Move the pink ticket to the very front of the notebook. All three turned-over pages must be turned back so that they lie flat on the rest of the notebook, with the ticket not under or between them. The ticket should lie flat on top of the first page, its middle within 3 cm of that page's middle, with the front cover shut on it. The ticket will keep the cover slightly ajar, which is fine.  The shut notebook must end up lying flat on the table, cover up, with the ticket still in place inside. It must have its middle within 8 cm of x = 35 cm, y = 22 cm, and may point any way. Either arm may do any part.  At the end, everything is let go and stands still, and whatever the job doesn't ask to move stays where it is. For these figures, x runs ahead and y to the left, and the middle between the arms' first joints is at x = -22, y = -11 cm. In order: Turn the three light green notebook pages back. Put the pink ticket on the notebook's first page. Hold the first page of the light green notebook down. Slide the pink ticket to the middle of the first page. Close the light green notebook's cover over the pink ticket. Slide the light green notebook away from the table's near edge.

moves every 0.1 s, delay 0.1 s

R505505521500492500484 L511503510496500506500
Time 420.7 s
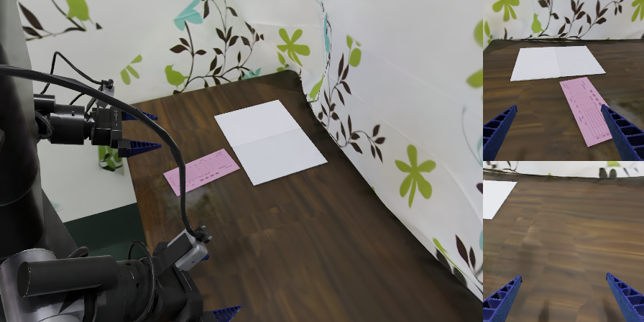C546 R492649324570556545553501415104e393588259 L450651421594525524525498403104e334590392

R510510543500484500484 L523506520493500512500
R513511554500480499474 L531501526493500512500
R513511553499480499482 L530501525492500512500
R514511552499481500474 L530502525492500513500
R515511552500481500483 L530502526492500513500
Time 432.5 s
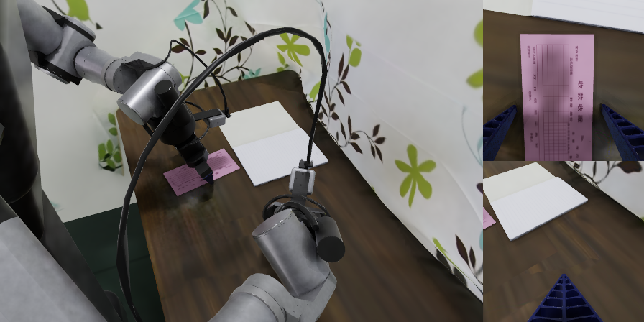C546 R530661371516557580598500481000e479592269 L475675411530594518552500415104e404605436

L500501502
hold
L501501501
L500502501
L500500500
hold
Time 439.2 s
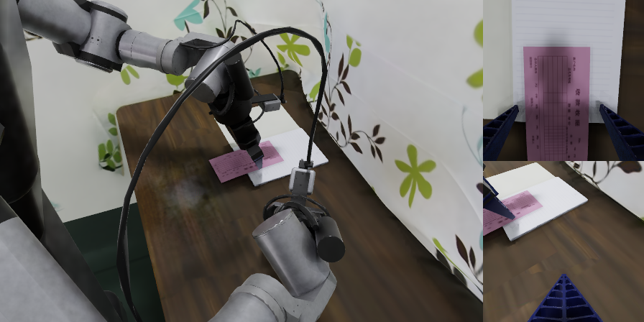C546 R530661371516557580598500481000e479592269 L506670419532594514542499409100e426596433

L497505500
L497506499
L498506499
L499506499
L499504500
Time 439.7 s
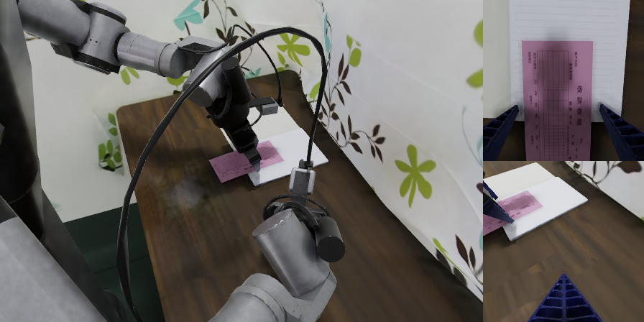C546 R530661371516557580598500481000e479592269 L505672419532594514542500409100e425597433

L499503500
L500502500
L500502500
L500502499
L499502499
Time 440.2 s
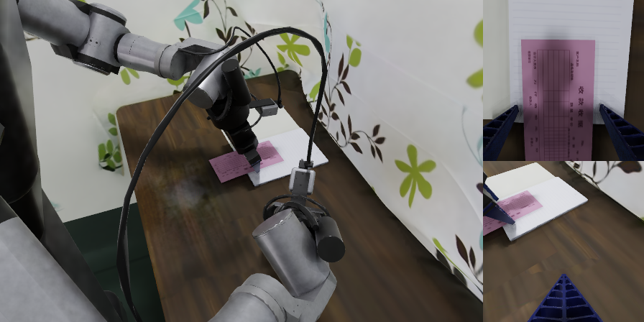C546 R530661371516557580598500481000e479592269 L505673419532594514542500409100e425597433

L499502499
hold
hold
L500502499
L500502499
L500502499
L500500500
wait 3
L498501500500500500488
L497501501499500501488
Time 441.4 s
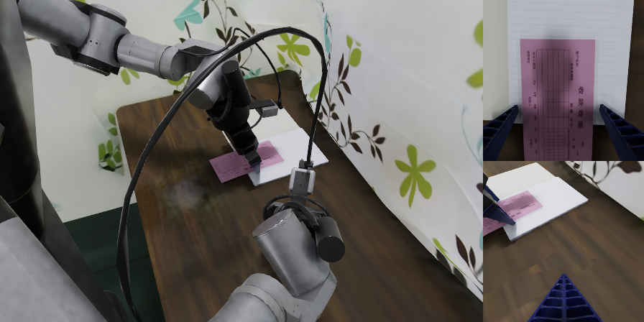C546 R530661371516557580598500481000e479592269 L505673419532594514542500409098e425597433

L497502500499500501484
L498501500500500500490
L498501499500500500494
L498502499
L498502499
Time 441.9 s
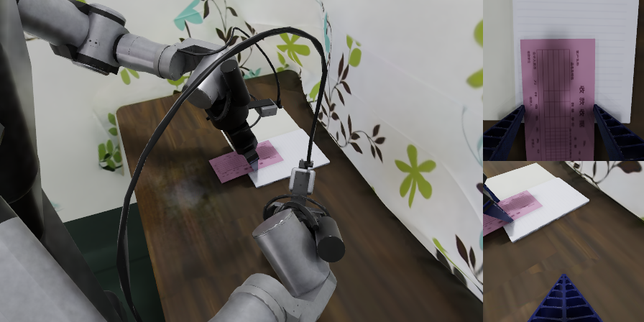C546 R530661371516557580598500481000e479592269 L505673419532594514542500409084e425597433

L499501499
L499501500500500501506
hold
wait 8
L499498499
L499495499
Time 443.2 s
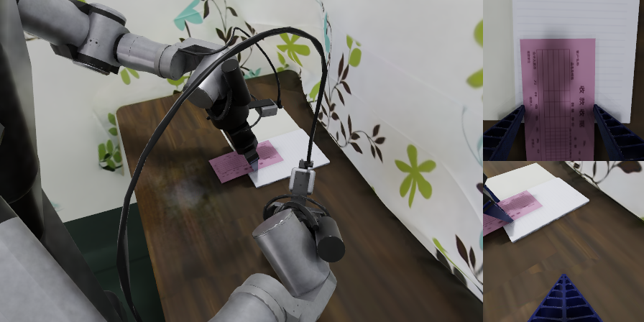C546 R530661371516557580598500481000e479592269 L505673419531594514542499409084e425597433

L510496503
L523497507
L530497509500501499500
L530497509
L518498507
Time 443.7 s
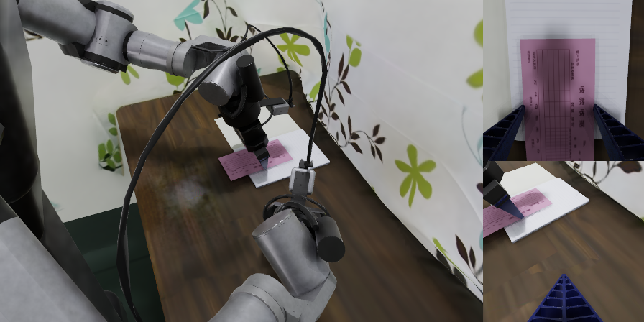C546 R530661371516557580598500481000e479592269 L512673421531594513540500408084e431594430

L516498505
L517499505
L520497505
L511498504
L509498503500501499500
